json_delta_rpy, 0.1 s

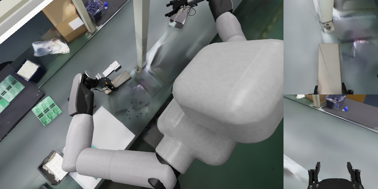R 459 -543 150, 70 38 -61, 49 -87 2, 70. L 433 61 42, -7 -36 -93, -98 21 0, 62. Camera 118 163 873, 15 -19 -97, -78 -62 0

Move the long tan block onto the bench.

{"left": {"position": {"x": -11.7, "y": 7.7, "z": -0.4}, "rotation": {"roll": 0.0, "pitch": 0.0, "yaw": 0.4}, "grip": 0.30}}
